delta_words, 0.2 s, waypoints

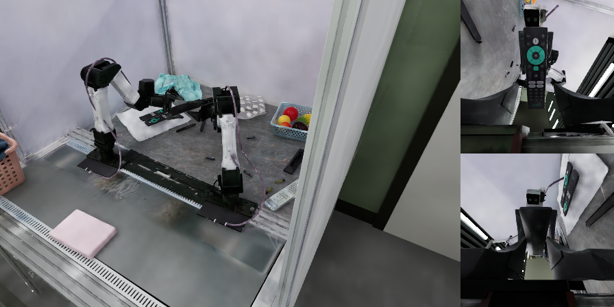R -190 755 1265, -78 1 62, -11 98 -15, 44. L -232 746 1246, 99 10 -11, 11 -98 15, 86. Camera 902, 0 64 77, 100 0 0

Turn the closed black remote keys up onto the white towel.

R right 0 tipaway 0 close 44 L left 1 near 1 tipaway 0 close 54
